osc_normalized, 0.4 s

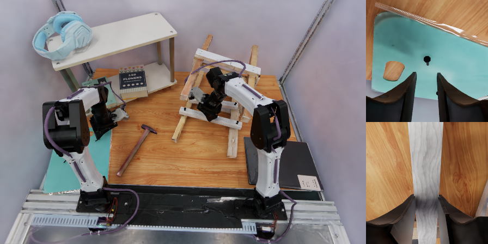R 391 -114 85, 8 33 -94, 97 -24 0, 30. L 290 395 44, -7 9 -99, -83 -55 1, 23. Camera -173 15 846, 57 -1 -82, 3 -100 3

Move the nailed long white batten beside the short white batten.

[0.085, -0.015, -0.037, 0.002, -0.003, 0.000, 1.00, 0.000, 0.000, 0.000, 0.000, 0.000, 0.000, 0.48]
